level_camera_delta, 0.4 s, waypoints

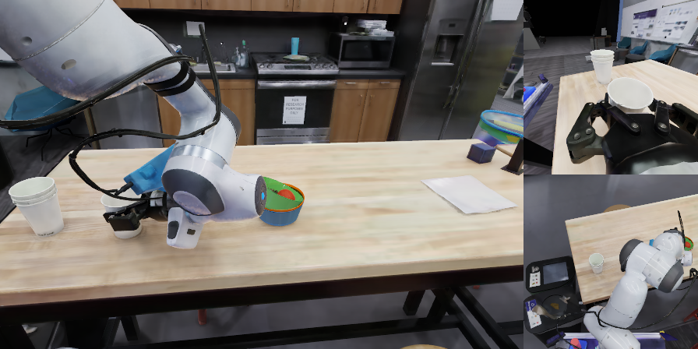R -298 399 548, -89 32 32, 34 1 94, 78. Camera 459, 1 49 87, 100 -2 0

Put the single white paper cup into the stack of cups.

R477407492500498497499
